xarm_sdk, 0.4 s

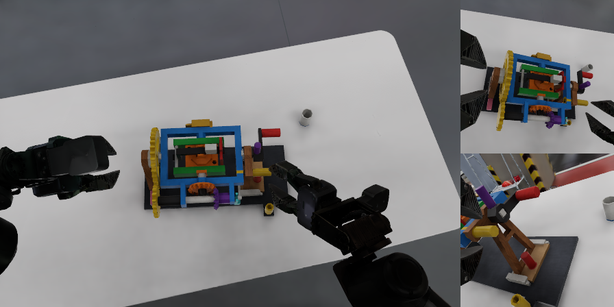R 441 -167 165, 67 43 -61, -71 11 -70, 35. L 472 127 316, 29 -45 -85, -95 -3 -31, 29. Camera 149 -28 1099, 36 -7 -93, -18 -98 0
right.set_servo_cartesian([440.9, -167.2, 164.9, -131.1, 21.8, -75.4])
right.set_gripper_position(314)
left.set_servo_cartesian([471.9, 127.0, 315.9, -159.7, -25.5, -97.5])
left.set_gripper_position(255)

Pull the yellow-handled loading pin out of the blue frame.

right.set_servo_cartesian([451.4, -159.8, 157.3, -131.0, 21.8, -75.3])
right.set_gripper_position(316)
left.set_servo_cartesian([471.9, 127.1, 315.8, -159.7, -25.6, -97.5])
left.set_gripper_position(267)
